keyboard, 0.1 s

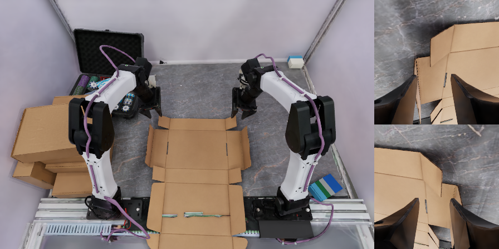R 190 768 475, -21 97 13, 98 22 -2, 42. L -160 762 484, 21 97 11, 98 -22 2, 43. Camera 852, -3 87 49, 100 3 0

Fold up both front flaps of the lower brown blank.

L> x1
